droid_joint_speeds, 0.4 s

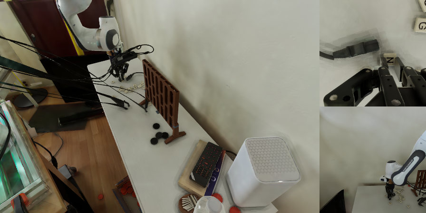R joints 0 60 16 -96 -32 151 -50, 603 182 13, -1 0 -100, -100 4 1, 18. Camera 182 -580 568, 50 52 -69, 69 -72 -3

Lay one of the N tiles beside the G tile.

[-0.04, -0.16, 0.05, -0.12, 0.03, -0.05, -0.01, 1.00]
